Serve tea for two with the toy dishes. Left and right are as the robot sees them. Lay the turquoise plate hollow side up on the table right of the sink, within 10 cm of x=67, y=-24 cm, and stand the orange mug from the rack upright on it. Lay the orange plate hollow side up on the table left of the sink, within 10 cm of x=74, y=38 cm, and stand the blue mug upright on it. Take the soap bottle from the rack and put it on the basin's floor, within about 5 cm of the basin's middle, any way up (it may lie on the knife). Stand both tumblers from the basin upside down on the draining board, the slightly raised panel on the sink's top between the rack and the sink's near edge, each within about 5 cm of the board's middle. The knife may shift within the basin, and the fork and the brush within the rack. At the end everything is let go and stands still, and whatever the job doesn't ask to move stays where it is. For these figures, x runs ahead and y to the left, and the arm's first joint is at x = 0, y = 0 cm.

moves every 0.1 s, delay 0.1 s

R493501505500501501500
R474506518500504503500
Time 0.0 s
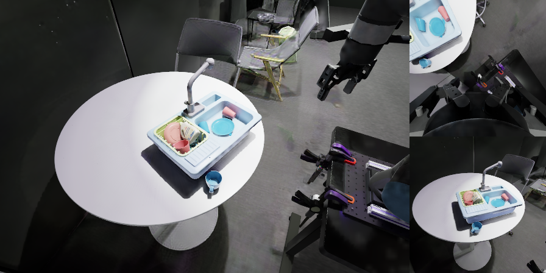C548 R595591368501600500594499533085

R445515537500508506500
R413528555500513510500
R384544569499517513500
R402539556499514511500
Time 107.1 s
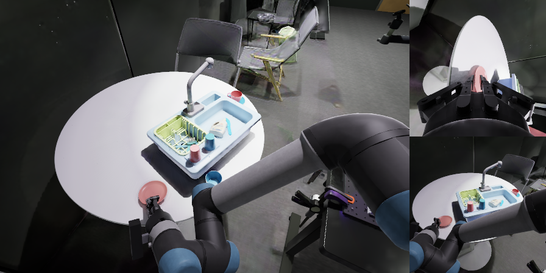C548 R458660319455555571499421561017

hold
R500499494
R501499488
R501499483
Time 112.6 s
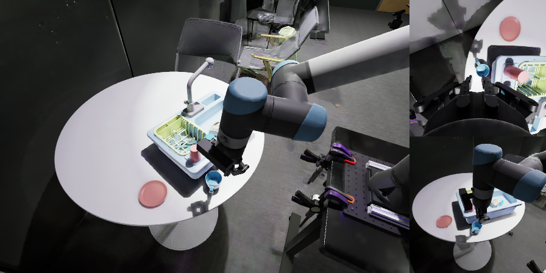C548 R517633333493599507428490569025

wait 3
R499506500
R499512501
R499517501
R499523501
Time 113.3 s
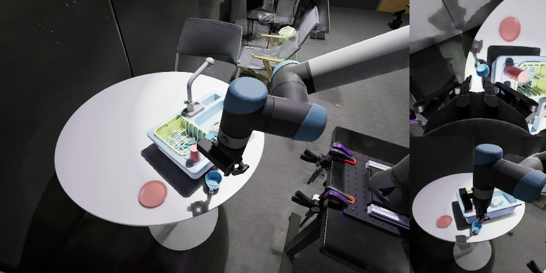C548 R517633333492599507428490569025

R499525502
R499527502
R499523502
R499523502
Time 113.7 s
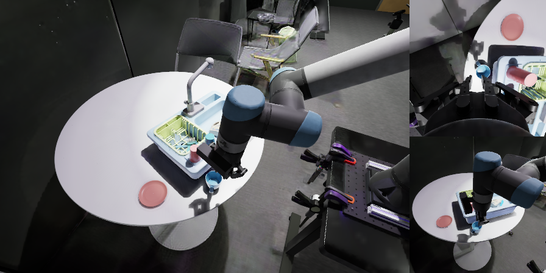C548 R517638334492599507428490569025

R500524502
R500526502
R500527502
R499528502
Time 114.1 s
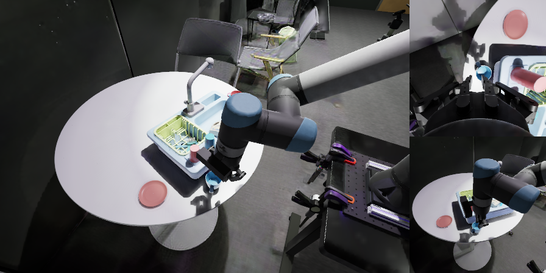C548 R516643334492599507428490569025

R499528502
R499524502
R499523502
R500522501
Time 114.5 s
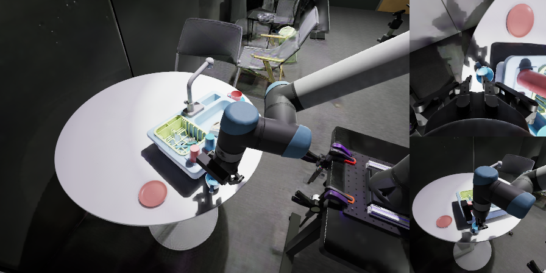C548 R516649335492599507428489569025

R500521501
R500520501
R500519501
R500516501
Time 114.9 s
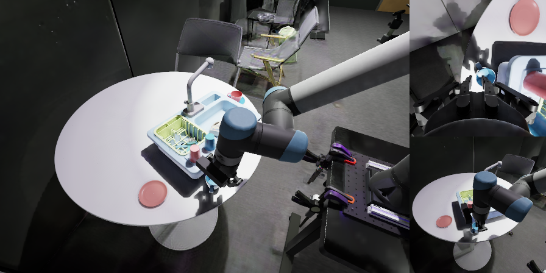C548 R516653335492599507428489569025

R500514501
R500513501
R500510501
R500508500
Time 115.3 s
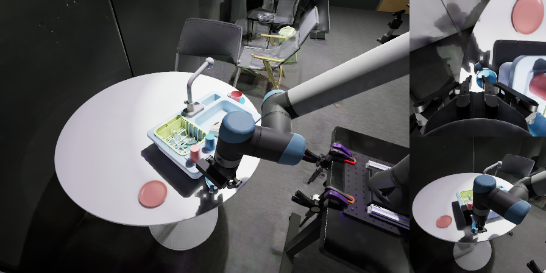C548 R516656335492599507428489569025

R500506500499500500475
R500505500499500500475
R501504500499500500475
R501504500
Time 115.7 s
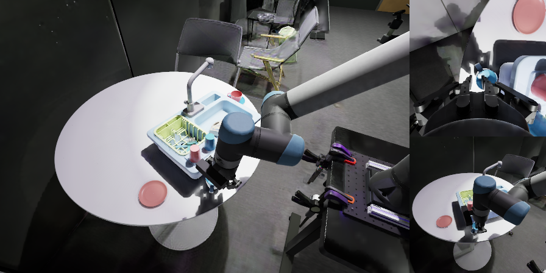C548 R515657335492599507428490569016

R501503500500500499491
R501503500500500499495
R501502500500500499495
R501502500500500499495
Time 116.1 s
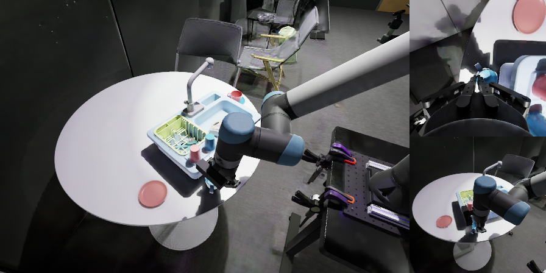C548 R515657335492599506428490569005

R501502500
R501502500
R501502500
R501502500
R502496499
R502490499
R503485498
R503483498
R502482498
R501483498
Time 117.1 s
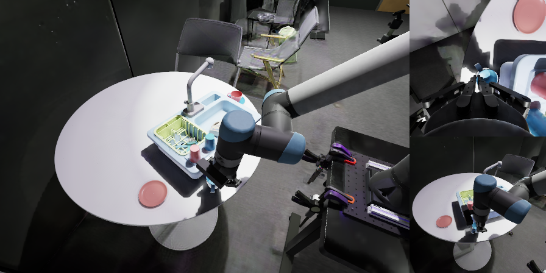C548 R516655335493600506428491569005

R500486499
R499489499
R498491499
R498493499
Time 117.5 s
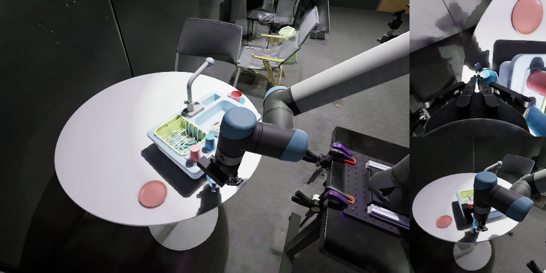C548 R517653335494600506428491569005

R498494499
R498495499
R499496500
R499498500
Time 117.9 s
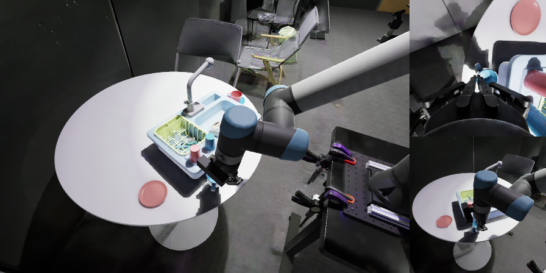C548 R517652335493600506428491569005

hold
hold
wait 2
R485500485500495500495
R459498455500485501495
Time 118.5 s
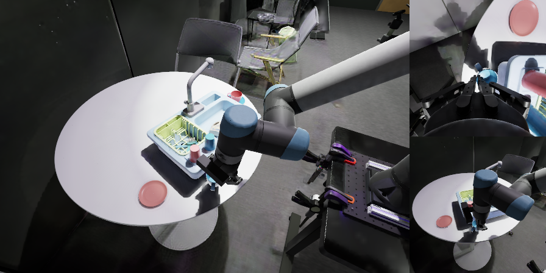C548 R516651334493600506428490569005

R447498438500480501495
R454499444500482500495
R468500458500487500495
R482502475500493499495
